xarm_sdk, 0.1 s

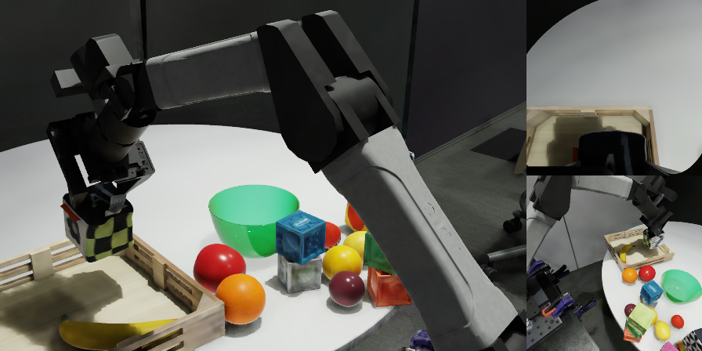R 592 -121 164, 70 -23 -67, -34 -94 -4, 67. Camera -28 484 570, 46 -79 -41, -86 -50 0
arm.set_servo_cartesian([591.9, -121.3, 164.1, -176.7, -47.7, -22.5])
arm.set_gripper_position(773)

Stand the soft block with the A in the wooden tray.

arm.set_servo_cartesian([590.2, -122.5, 139.8, -177.4, -45.4, -22.3])
arm.set_gripper_position(771)
